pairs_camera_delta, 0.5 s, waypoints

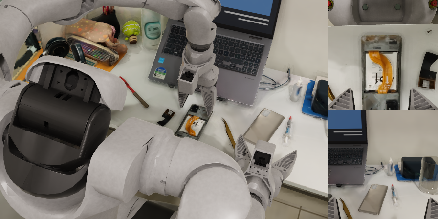R 244 89 1065, 34 -38 86, 93 27 -25, 119. L 93 -6 1318, 1 66 75, -91 -31 28, 76. Camera 1009, 0 -70 -72

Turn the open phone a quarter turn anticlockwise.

L: position x=-4 y=+35 z=+26 rotation rx=-0.2 ry=+0.1 rz=+0.0 grip=+1
